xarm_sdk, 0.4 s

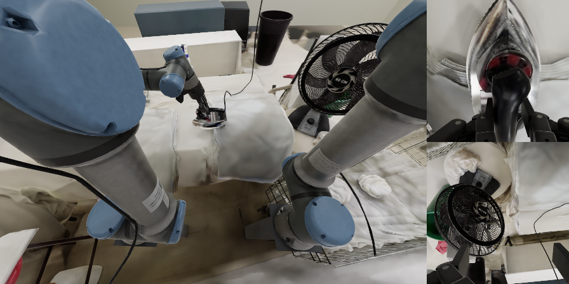R 261 -538 721, 47 3 -88, -3 100 2, 87. L 514 54 137, 3 -37 -93, 99 13 -2, 31. Camera -49 3 660, 57 3 -82, 3 -100 -1
right.set_servo_cartesian([261.3, -538.3, 721.3, 178.7, 28.4, -179.2])
right.set_gripper_position(848)
left.set_servo_cartesian([514.3, 53.6, 137.1, -178.7, 21.8, 97.9])
left.set_gripper_position(300)

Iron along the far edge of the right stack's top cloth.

right.set_gripper_position(849)
left.set_servo_cartesian([515.7, 77.4, 178.9, -179.5, 13.9, 100.7])
left.set_gripper_position(4)
